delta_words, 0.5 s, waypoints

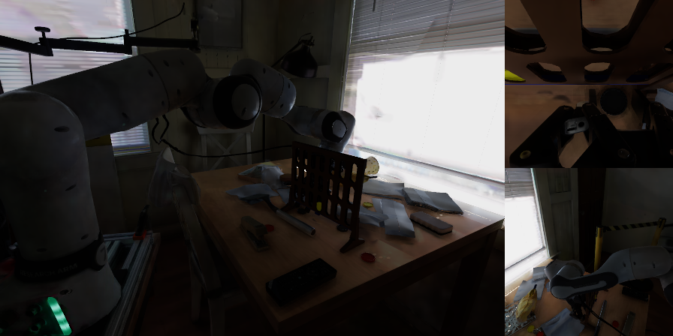R 170 400 795, -44 85 -28, -55 0 84, 45. Camera 422, 0 31 95, 100 0 0

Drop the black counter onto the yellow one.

R right 2 down 9 tipaway 0 open 1
